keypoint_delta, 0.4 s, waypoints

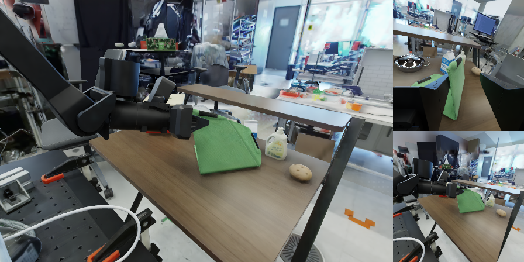R 10 167 421, 90 21 38, 43 -27 -86, 46. Camera 311, 1 41 91, 100 -2 0

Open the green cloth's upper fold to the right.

R504485497498519490493531495
